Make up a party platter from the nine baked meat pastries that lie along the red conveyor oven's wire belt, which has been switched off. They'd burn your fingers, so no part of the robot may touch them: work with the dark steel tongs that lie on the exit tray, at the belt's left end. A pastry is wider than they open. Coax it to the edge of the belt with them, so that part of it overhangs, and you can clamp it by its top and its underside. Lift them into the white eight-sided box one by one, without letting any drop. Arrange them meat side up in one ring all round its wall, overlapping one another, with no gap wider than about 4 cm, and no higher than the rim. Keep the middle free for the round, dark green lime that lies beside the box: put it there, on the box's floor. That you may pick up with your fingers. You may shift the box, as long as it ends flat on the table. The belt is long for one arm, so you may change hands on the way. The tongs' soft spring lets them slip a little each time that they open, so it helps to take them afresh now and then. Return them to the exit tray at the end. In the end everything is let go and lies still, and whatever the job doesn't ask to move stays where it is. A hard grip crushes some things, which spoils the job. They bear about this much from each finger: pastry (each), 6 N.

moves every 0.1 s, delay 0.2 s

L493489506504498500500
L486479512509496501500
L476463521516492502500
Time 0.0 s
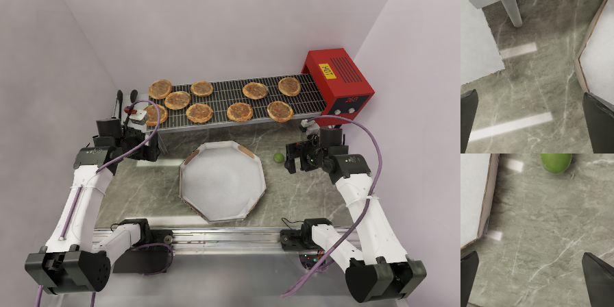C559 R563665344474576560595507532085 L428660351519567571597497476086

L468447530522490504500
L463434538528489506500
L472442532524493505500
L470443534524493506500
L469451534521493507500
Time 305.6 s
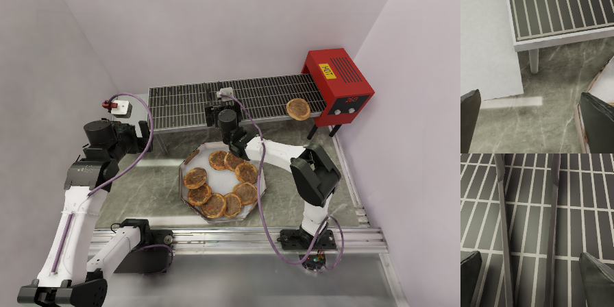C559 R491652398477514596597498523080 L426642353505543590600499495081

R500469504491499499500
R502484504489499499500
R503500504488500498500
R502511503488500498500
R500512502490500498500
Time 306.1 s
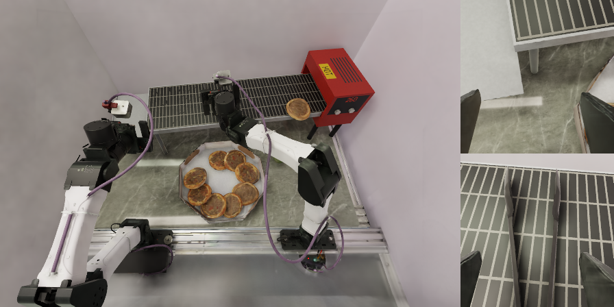C559 R491640401477519595597498524080 L426642353505543590600499495081

R499508502491499499500
R500501503493500501500
R500496504494500502500
R500495503495500502500
R500494502496500502500
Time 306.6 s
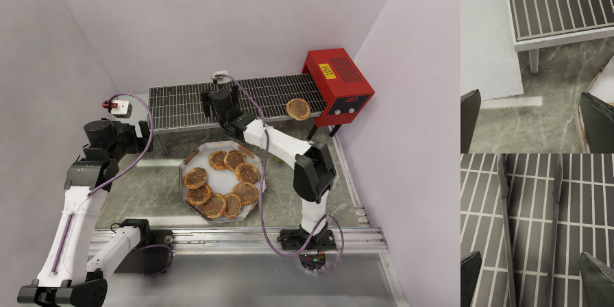C559 R490647402478530593597496524080 L426642353505543590600499495081

R500493501498500502500
R500491501499500503500
R500489501500500503500
R500489501500501503500
R500489501500501503500
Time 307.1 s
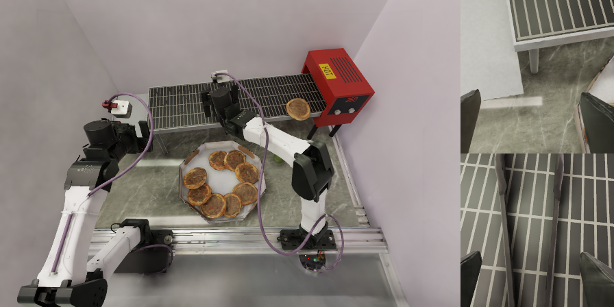C559 R490648402478534592597497525080 L426642353505543590600499495081

R500491501
R501496500
hold
hold
hold
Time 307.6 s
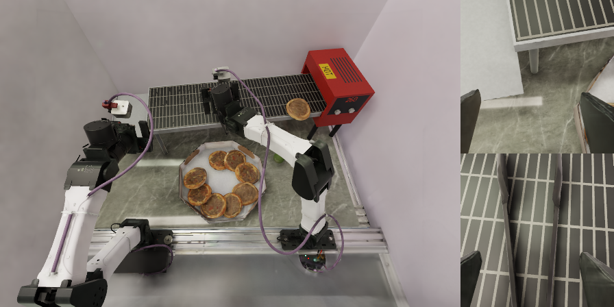C559 R490646402478533592597499524080 L426642353505543590600499495081

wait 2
R500503500500499500500
R500506501500498500500
R501508501501497500500
R502508501
R501510500
R500507500
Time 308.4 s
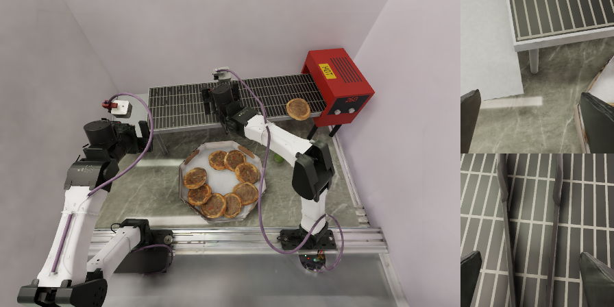C559 R491648403477534591597500525080 L426642353505543590600499495081

R500505500502498500500
R500507500
R501508500
R501508500
R501506500
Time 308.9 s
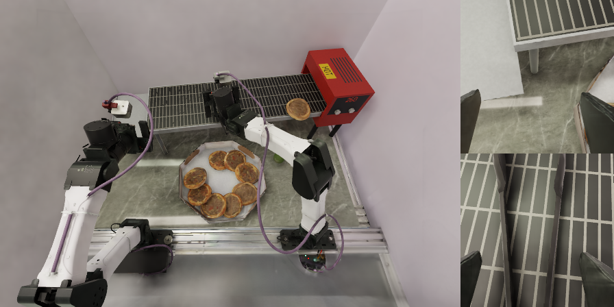C559 R491651403475535590596500526080 L426642353505543590600499495081

R501505500
R501506501
R501509500
R501510500502499500496
R501510501
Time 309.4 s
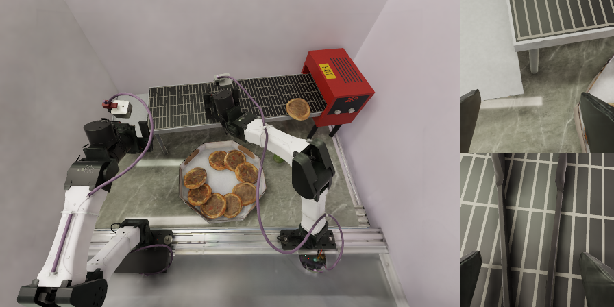C559 R491654402475535590596500526080 L426642353505543590600499495081

R501510501
R501507501
R500508501
R500509500
R500512500
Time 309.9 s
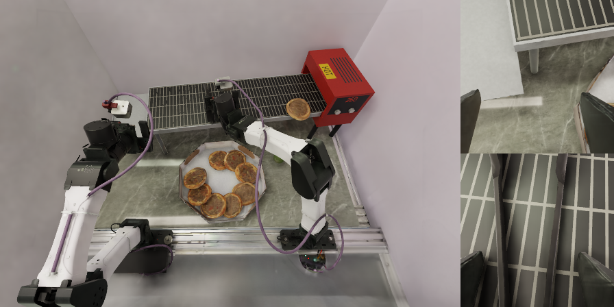C559 R491656403475534590596501527077 L426642353505543590600499495081

R501512500
R501515499
R501518499
R502521498500500497500
R502521498499500497500
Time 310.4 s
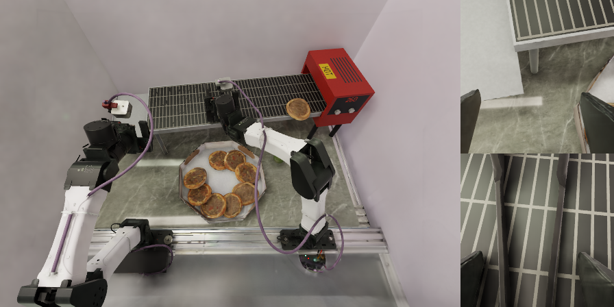C559 R490656403474531591596502527077 L426642353505543590600499495081

R502524498498500496500
R500500500500500500500
hold
hold
hold
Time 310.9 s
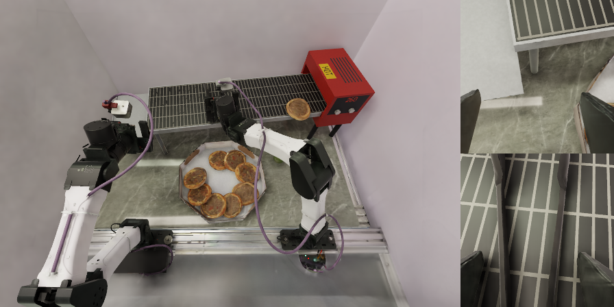C559 R490656403474529592596503527077 L426642353505543590600499495081

R500499500500500500485
R500497500500500500485
R500497500500500500460
R500497500500500500460
R500497500500500500460
R499496500500500500468
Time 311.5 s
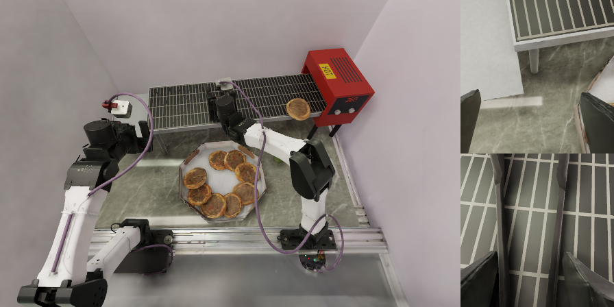C559 R490656403474530592596502527031 L426642353505543590600499495081

R499496500501500500478
R499496500501500500486
R499496500501500501486
R499496500501500501486
R499484500
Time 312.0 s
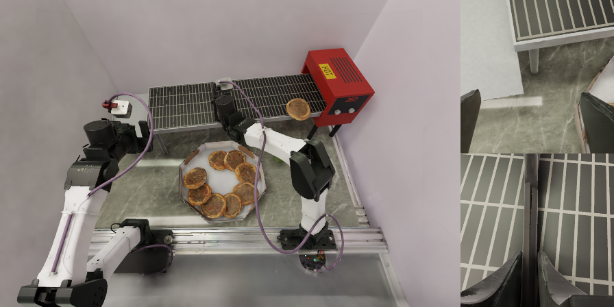C559 R490656403474530592596502527014 L426642353505543590600499495081

R499471500
R500457500
R502449499
R518451496499503508490
R533454492497506513490
R548458489495509519490
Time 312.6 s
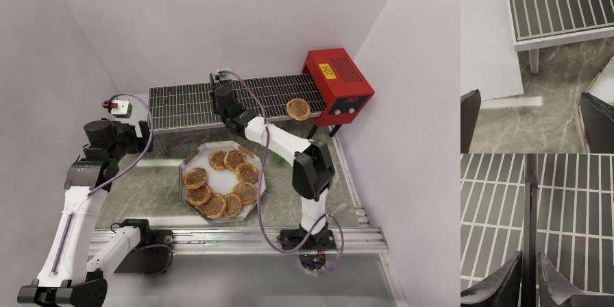C559 R489644404473529592596504527014 L426642353505543590600499495081

R556452487496511524490
R552454483497510526490
R546465480497509526490
R533481482496506520490
R530490481495506520490
